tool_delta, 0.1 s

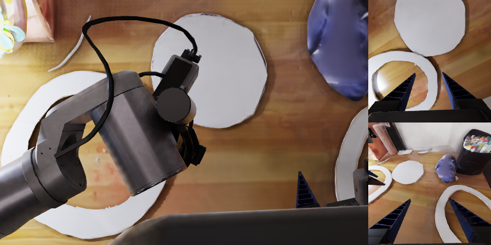R 219 769 123, -17 57 80, 97 -1 22, 103. L -29 826 185, 11 96 24, 90 0 -44, 73. Camera 876, 0 97 24, 100 0 0

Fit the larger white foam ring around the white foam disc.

L486504502502500494493
